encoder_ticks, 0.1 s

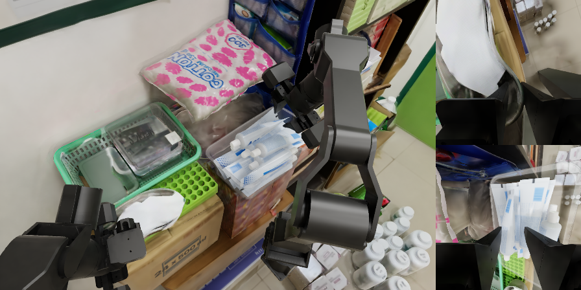R joints -51 73 70 -69 -17 45, 203 -401 174, 41 -3 -91, -91 6 -41, 32. L joints -41 76 49 -46 7 69, 192 38 69, 15 -28 -95, -91 32 -24, 17. Camera -60 -5 657, 48 -38 -79, -62 -78 0
1465,2879,2843,1258,1851,2560,32,1583,2907,2607,1522,2123,2834,17

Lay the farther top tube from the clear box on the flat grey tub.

1477,2883,2850,1246,1856,2564,32,1583,2907,2607,1522,2123,2834,18
